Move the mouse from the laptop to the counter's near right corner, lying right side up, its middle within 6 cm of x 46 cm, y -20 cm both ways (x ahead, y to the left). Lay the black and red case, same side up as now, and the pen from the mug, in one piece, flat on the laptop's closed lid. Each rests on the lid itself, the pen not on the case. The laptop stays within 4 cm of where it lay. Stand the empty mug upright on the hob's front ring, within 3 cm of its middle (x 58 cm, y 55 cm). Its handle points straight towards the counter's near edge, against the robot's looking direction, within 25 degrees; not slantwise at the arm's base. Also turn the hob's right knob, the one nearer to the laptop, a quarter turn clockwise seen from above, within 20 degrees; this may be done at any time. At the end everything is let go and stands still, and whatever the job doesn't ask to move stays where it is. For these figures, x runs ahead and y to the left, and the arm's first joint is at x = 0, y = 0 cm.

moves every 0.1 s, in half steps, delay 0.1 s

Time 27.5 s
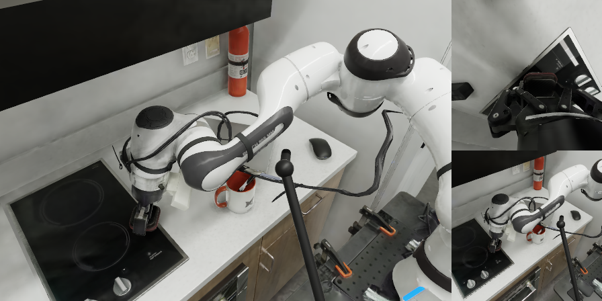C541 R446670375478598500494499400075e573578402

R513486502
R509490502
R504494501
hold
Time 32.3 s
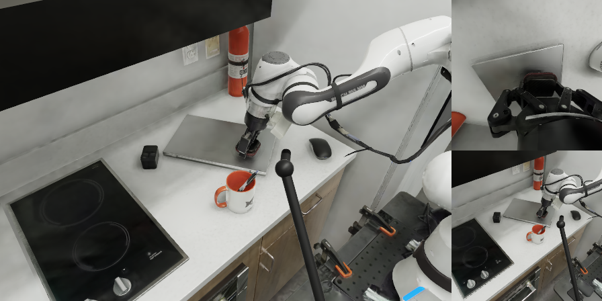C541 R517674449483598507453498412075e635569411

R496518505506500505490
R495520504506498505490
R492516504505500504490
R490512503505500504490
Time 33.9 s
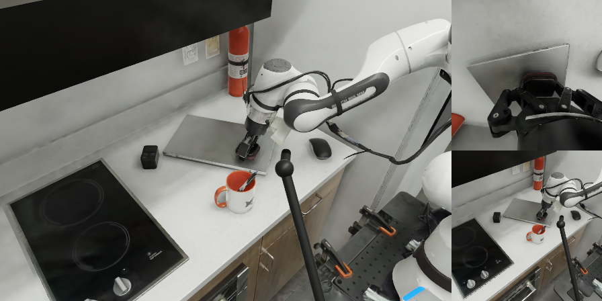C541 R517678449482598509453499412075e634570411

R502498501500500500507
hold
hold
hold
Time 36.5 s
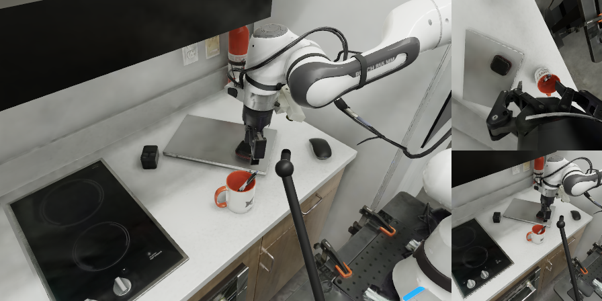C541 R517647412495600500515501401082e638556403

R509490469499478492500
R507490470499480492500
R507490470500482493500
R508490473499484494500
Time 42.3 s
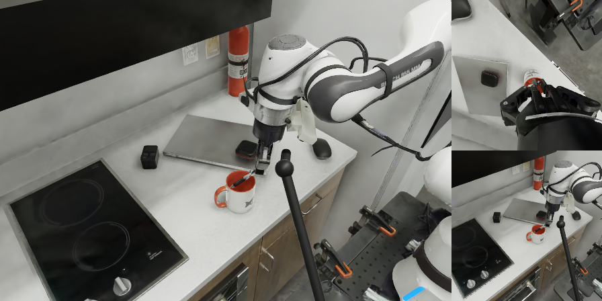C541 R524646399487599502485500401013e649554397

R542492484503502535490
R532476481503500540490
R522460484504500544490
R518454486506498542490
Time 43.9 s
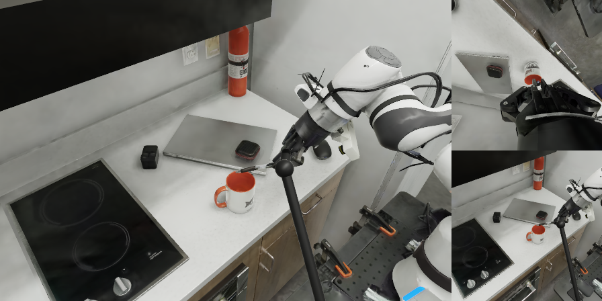C541 R532639397453588508484500401013e679567381

hold
R485500519500512503490
R468500539501524506490
R451502558501538508490
R435508569500546507490
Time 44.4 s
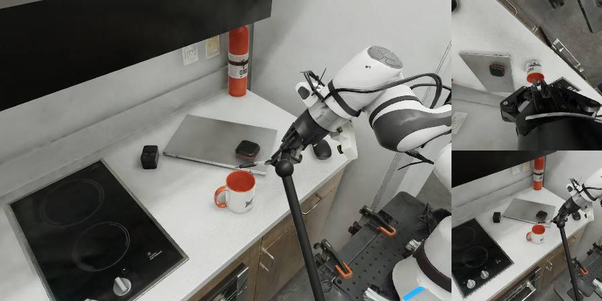C541 R530637400451586513476501403013e677566382

R424514573500550507490
R419518577502550507490
R418520578504552505490
R421522581505552506490
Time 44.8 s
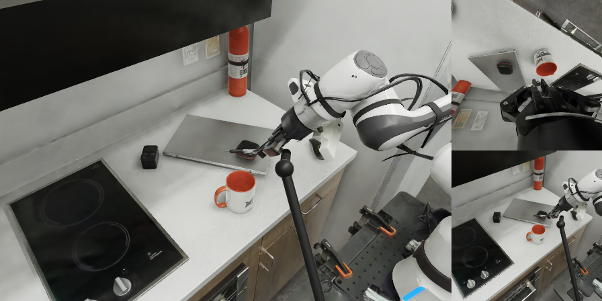C541 R521638410451583525454499411013e667562390

R423526582505552506490
R426530584506554505490
R427534585506554505490
R427534585509554504490
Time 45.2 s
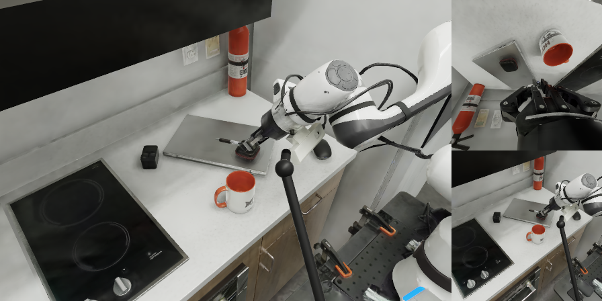C541 R511642420455581538434498425013e653559398

R429536584509552504490
R428538581511552506490
R431540581512552504490
R432540579512552504490
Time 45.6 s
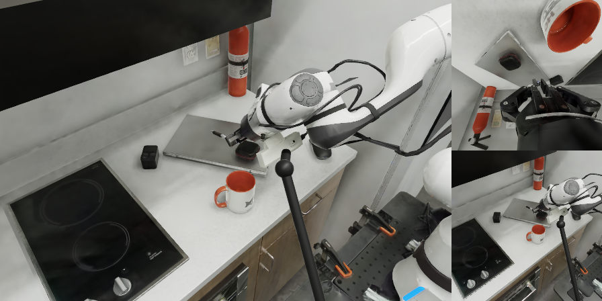C541 R502648430463578550418499442013e638559404

R432540579512550504490
R431538578514550505490
R431538578514550505490
R430540575515550504490
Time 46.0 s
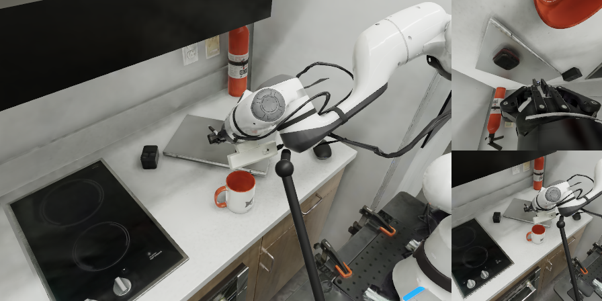C541 R494653441475575562407500462013e621562409

R430542572513550502490
R429548569512550504490
R428552568512550504490
R432554563510548503490
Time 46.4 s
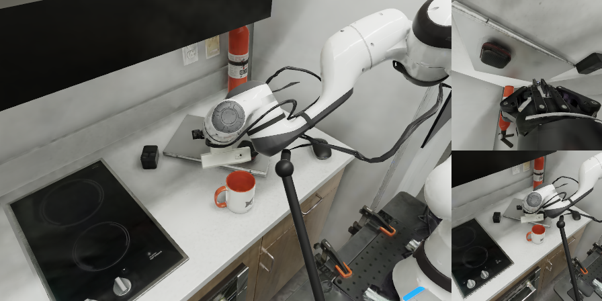C541 R486658451489570571401501484013e604566410

R446546547506536502490
R460552533504528501490
R473554522504522501490
R481554518504518501490
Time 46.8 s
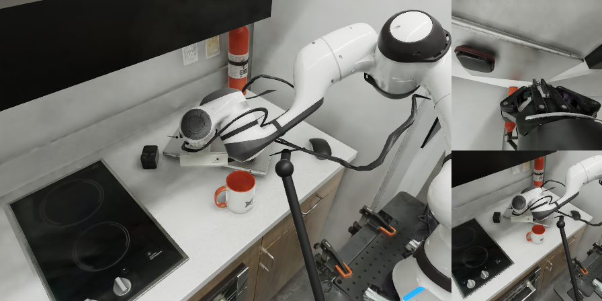C541 R479663457498568573400500498013e592574410

R486546512504516501490
R488540506503512500490
R490534500504510498490
R491530498504508498490
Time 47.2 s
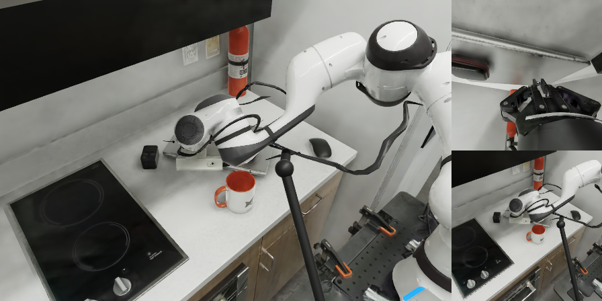C541 R478669459501568573400500501013e589578410

R492530497506506499490
R492530497506506499490
R494530495506506499490
R492528497503506500490
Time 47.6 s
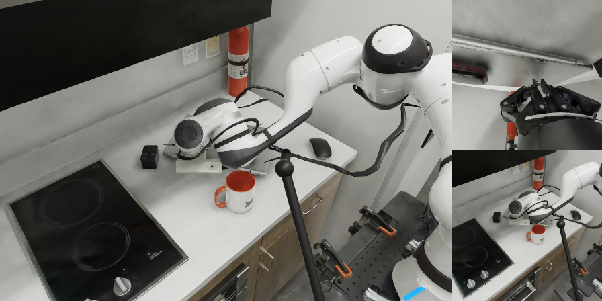C541 R479672459501568573400500501013e588580410

R492522497503506500490
R492516497504506501490
R491512496504506501490
R491510496506506499490
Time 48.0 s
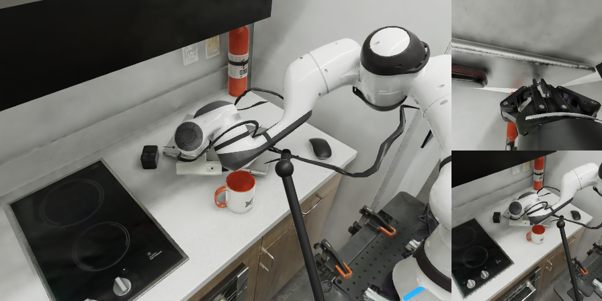C541 R479673459501568573400500502013e587581410

R491510496506506499490
R491510496506506499490
R494510495
R495506496
R500504497
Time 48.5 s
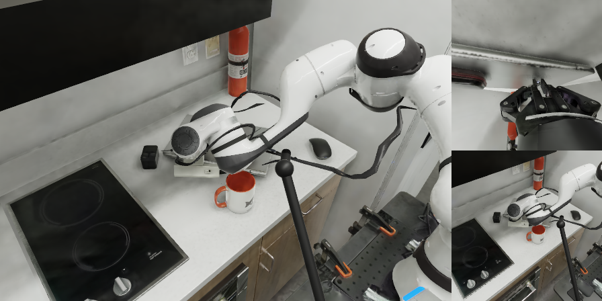C541 R477674459503566575400500504013e585581409

R503504500
R504502501
R506502502
R504502501
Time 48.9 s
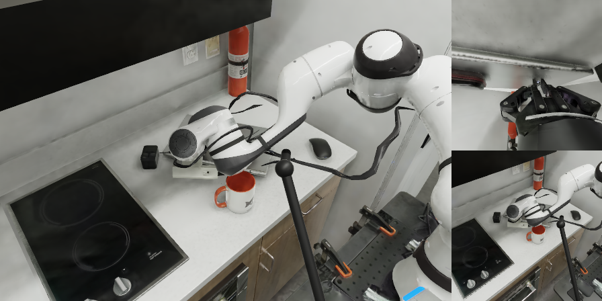C541 R477674459503566575400500505013e584581409

R503502500
R504502498
R504502498
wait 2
R503502500497498500523
R504502498497498500523
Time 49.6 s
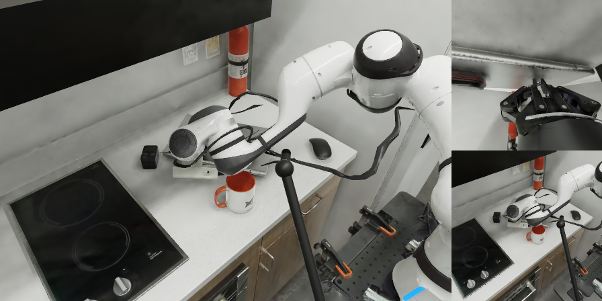C541 R477674459504566575400500505013e584581409

R502500497497498500522
R498498496497498500514
R494496495497498500505
R492494494
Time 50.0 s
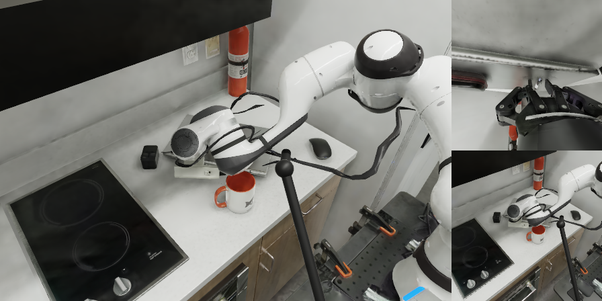C541 R478675459504567574400500505036e585582409

R495496496
hold
hold
hold
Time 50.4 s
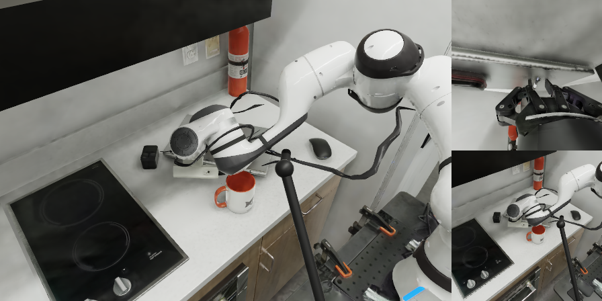C541 R477675458503567574400500505036e585581409

hold
hold
R501462498500498500500
R502424494500496500500
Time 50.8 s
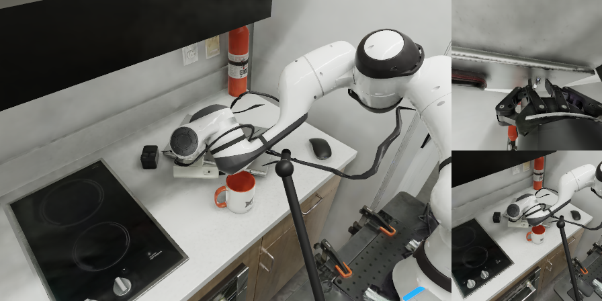C541 R478674458503568574400500504036e586580410

R510408477493486500500
R523404460488476499500
R536420442484466498500
R549438432482460497500
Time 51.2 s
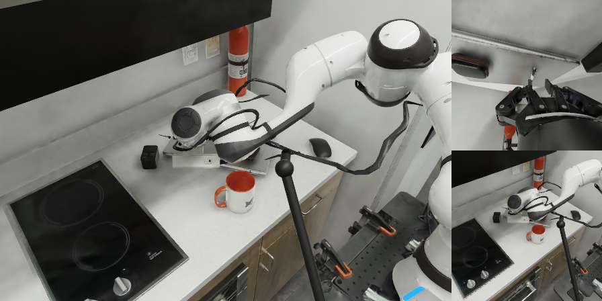C541 R476662454496574568400499495036e593575410

R554452426482456494500
R557460422480456493500
R555466418480456490500
R552468419480456490500
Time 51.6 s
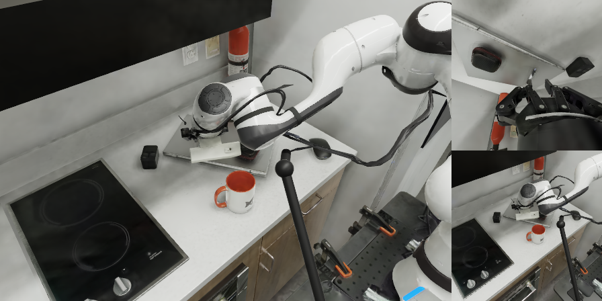C541 R482656443483582554404498472036e608569412

R549474419481454488500
R547478422482454487500
R547484422482456484500
R545488424482456484500
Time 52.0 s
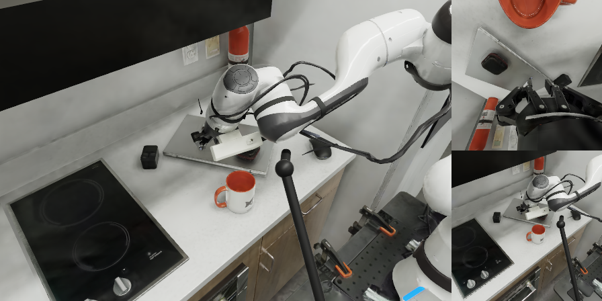C541 R488652430476589539413498450036e619566411

R543492424483456482500
R541496423483456482500
R540500425482456481500
R538502423482456481500
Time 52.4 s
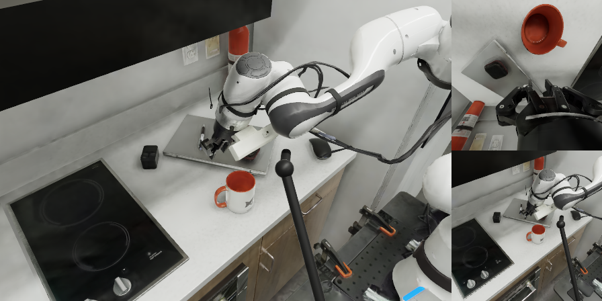C541 R494651417477595522429499429036e626566411

R540504425483456479500
R543504424485456476500
R543504424487456475500
R541502430488458476500
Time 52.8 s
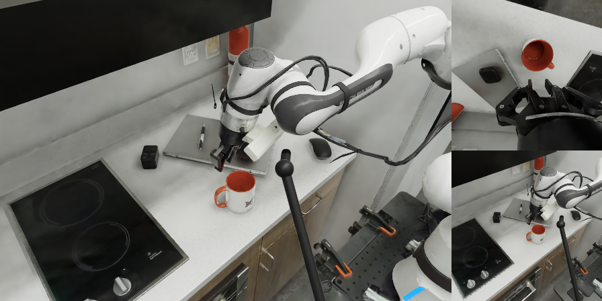C541 R499651406483598510445499416036e628566411

R533502450492470481500
R529502459493474482500
R524504465495478484500
R523502467497478485500
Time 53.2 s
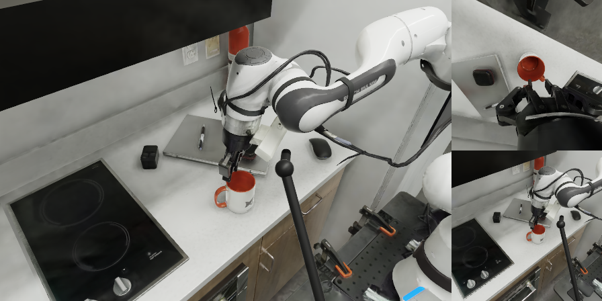C541 R503651398489599503459498409036e627566411

R517502471498482486500
R514502475500486487500
R513502480500488487500
R512502481500488487500
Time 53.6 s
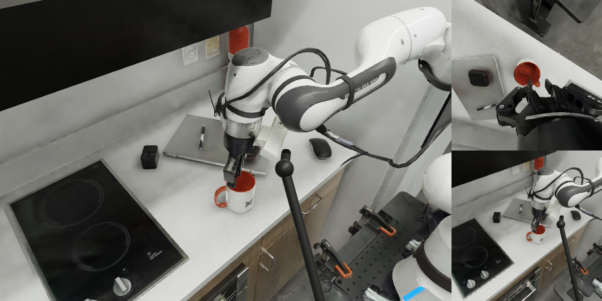C541 R505651394494600500467498406036e627566411

R512502484501490488500
R511500486501490488500
R508500489502492491500
R506500495502496491500
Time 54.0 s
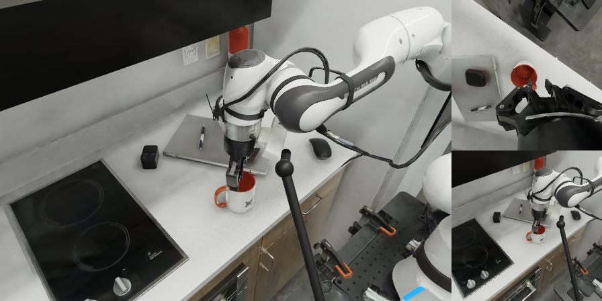C541 R506651391497600499472498404036e625566411

R506500499502498494500
R504500501502500494500
R503500502502500494500
R503500502502500494500
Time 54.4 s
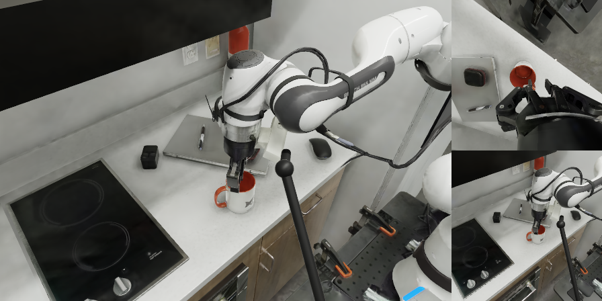C541 R507651391498600499473498404036e625566411

hold
R498500503
R498498503
hold
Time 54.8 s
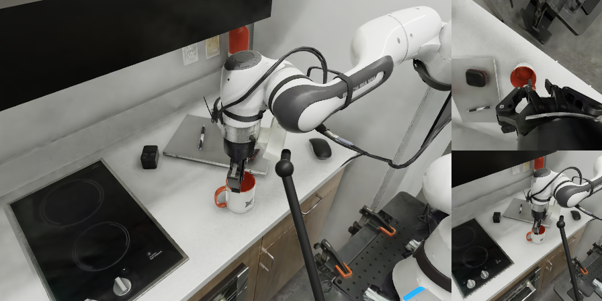C541 R507651391500600500474500403036e624566411

hold
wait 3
R499524502
R498548503
R496572505
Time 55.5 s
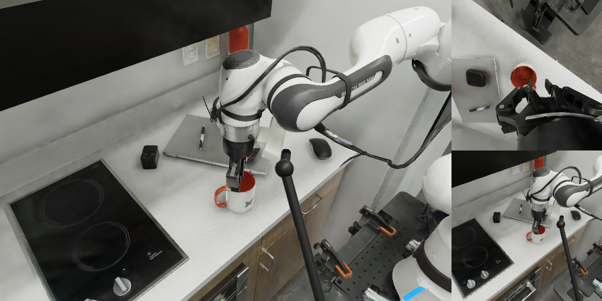C541 R507652391501600499473499404036e623567412

R494584505
R489572502
R487548500501502506500
R487526500502502507500
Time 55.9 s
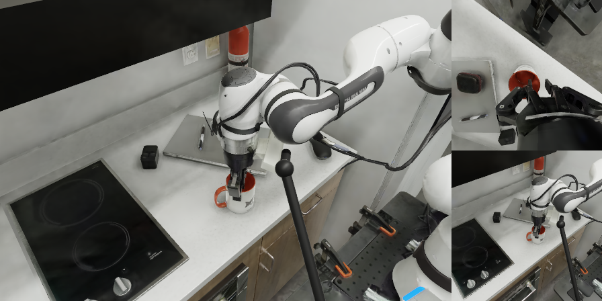C541 R508663391503600498474499403036e622570413

R488512503504502508500
R488508503505502506500
R489508504504502505500
R490508503504502505500
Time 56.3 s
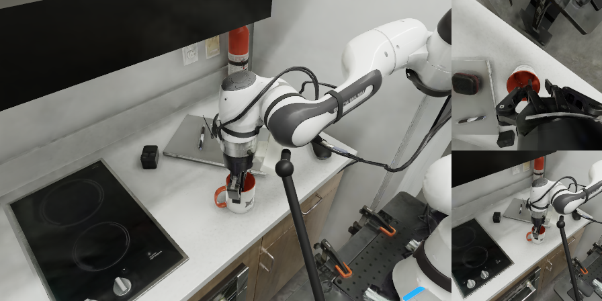C541 R507663391501600498474499403036e622571413

R493508502504502505464
R497508500503502502464
R501506498502500501466
R503502500500500500477
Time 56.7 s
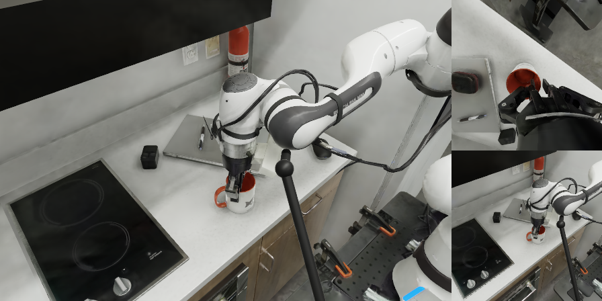C541 R506664392500600499473499404014e622571413

R503500500501500498486
R502498501501500498494
R502498501501500498495
R502498501501500498495
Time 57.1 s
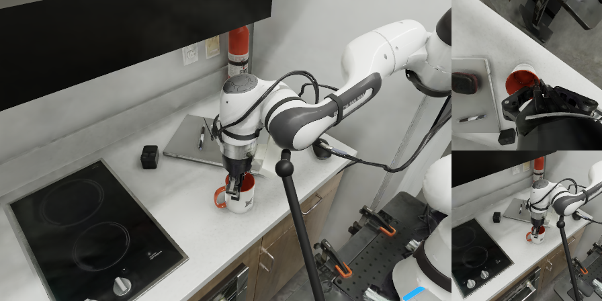C541 R506664391500600499473499404005e621571413

hold
hold
hold
hold
R503486500
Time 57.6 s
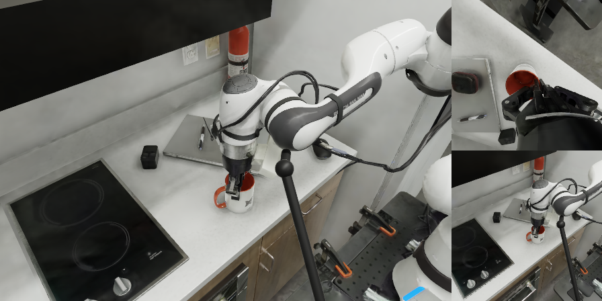C541 R506664392500600500473500404005e621571413

R503472500
R503450500
R503430500
R504436505
R507450510
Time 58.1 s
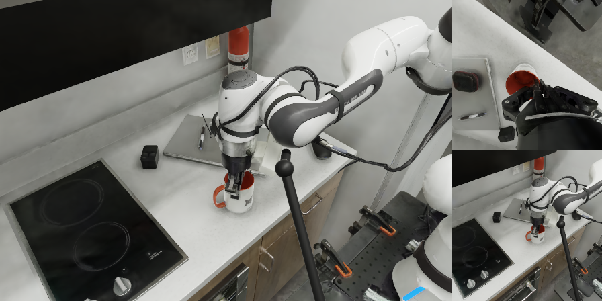C541 R505659390500600499473499404005e621569413

R508468513
R510478513
R509482512
R509482512
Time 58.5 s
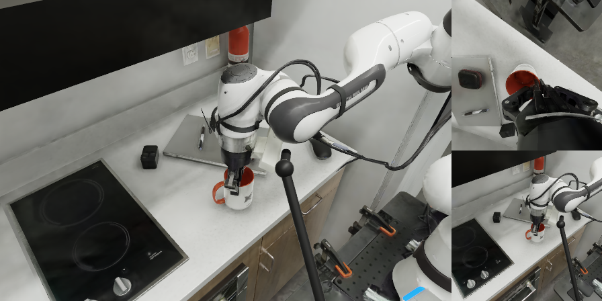C541 R506658390500600500473500404005e622568412

R506482509
R504486508
R500492503
hold
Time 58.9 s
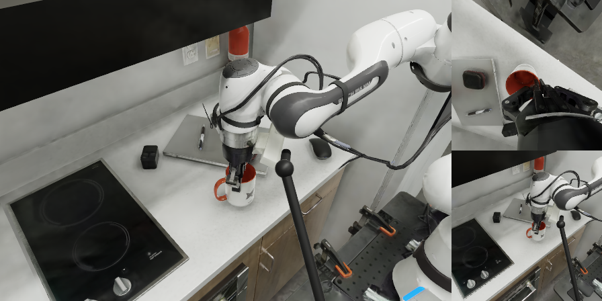C541 R507655392500600500472500404005e623567412

hold
hold
hold
R475502506500484500495
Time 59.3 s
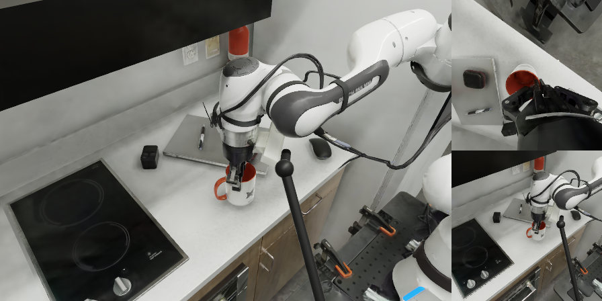C541 R507655392500600500473500404005e622567412

R452502514500470500495
R425502519500458500495
R409506521500452500495
R399510521498450499495
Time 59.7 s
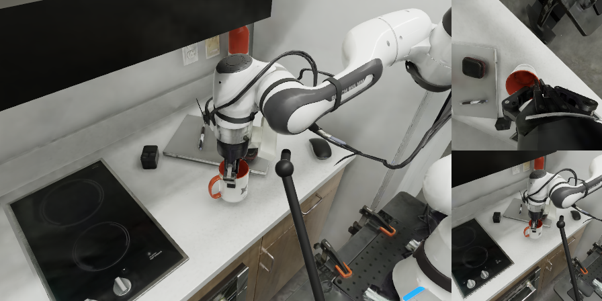C541 R500654394500600501491501400005e617568412

R397514522498448499495
R397516522496446499495
R399520524496446499495
R403522522496446499495
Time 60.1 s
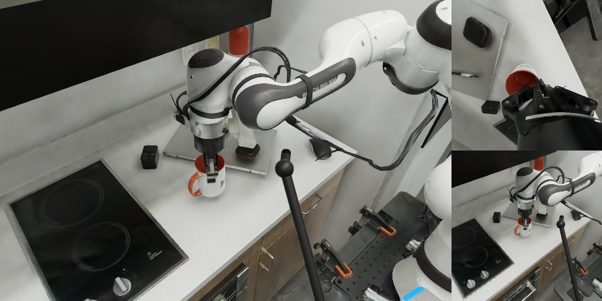C541 R486652398499600501519501402005e605570412

R404526520497448498495
R405528513497448498495
R407530507497446498495
R409532501498446499495
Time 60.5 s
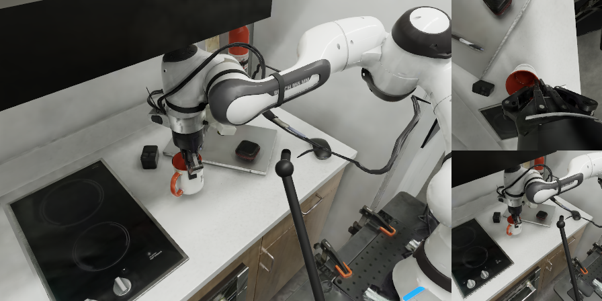C541 R473651399499600500546500411005e593573410

R412532496500446497495
R414534490500446497495
R418536485500448497495
R420538477501448498495
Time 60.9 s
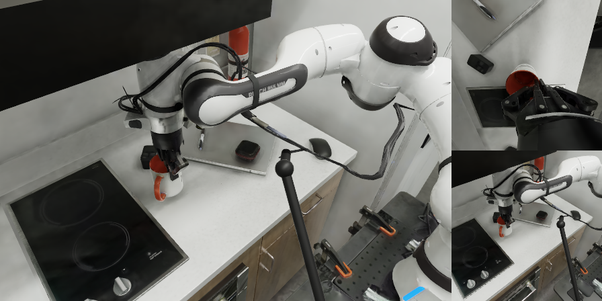C541 R461651397499600499569500428005e581577406

R422540473502448497495
R427540467502446497495
R429540461502446497495
R432542453501448496495
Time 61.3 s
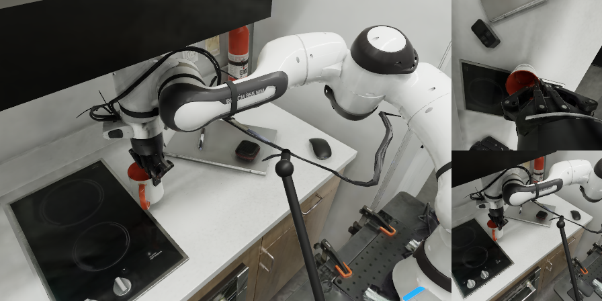C541 R450650391498600499587501450005e571579400

R434542448501448496495
R437544444504448495495
R438546443504448495495
R439546441504448495495
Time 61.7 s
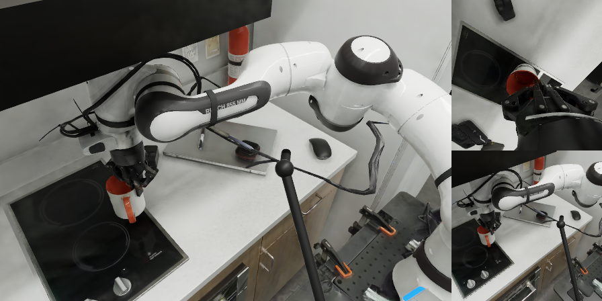C541 R441650381498600498597501477005e561582393

R439546441504448495495
R443548446504450495495
R448548456504456495495
R457550464504464495495
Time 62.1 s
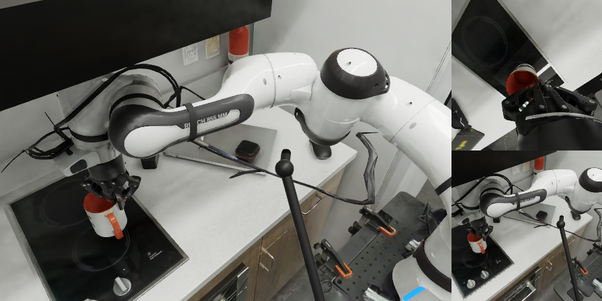C541 R432649370498600498600502504005e553583384

R469562481504474495495
R479570491504482495495
R487576500504488495495
R492574504504492495495
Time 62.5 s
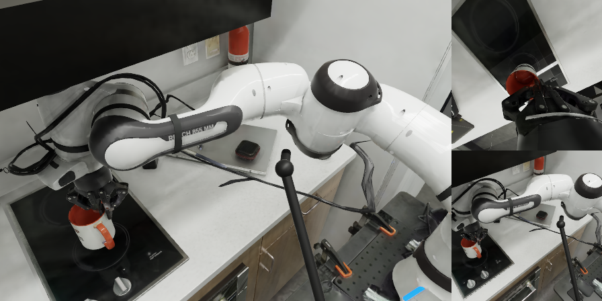C541 R428651366498600498599502516005e549585378

R495572506504496495495
R497570508505500496495
R497570508505500496495
R498572506
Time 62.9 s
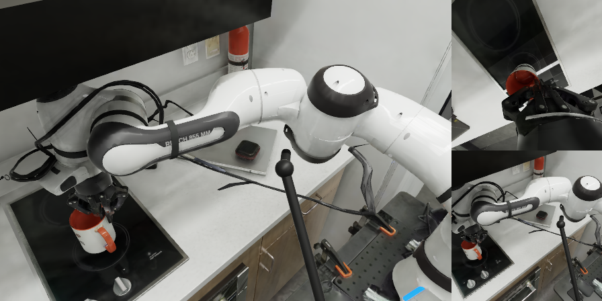C541 R428654366500600498598501518005e548587377

R496568505
R495564504
R495558504
R495554504
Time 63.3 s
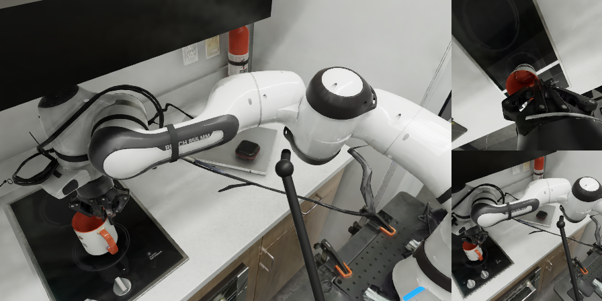C541 R428656366500600498598500518005e547588377

R495552504
R494552505
R496548502
R496534499
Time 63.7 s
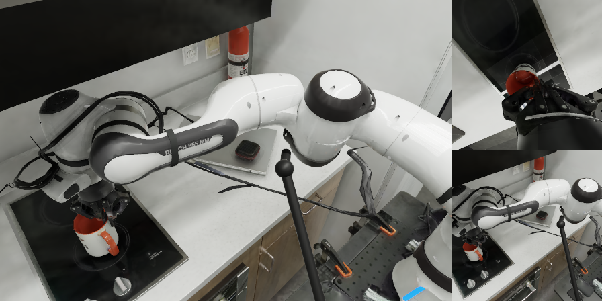C541 R428661366500600500598500519005e547589376

R498516499
hold
hold
hold
